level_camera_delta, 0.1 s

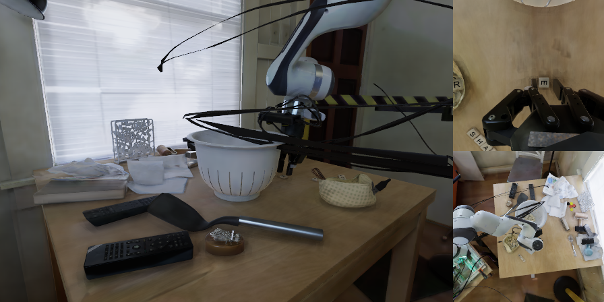R 190 251 817, -14 98 -11, -60 0 80, 34. Camera 275, 0 23 97, 100 -1 0

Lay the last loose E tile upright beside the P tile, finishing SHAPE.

R499510501501501499501
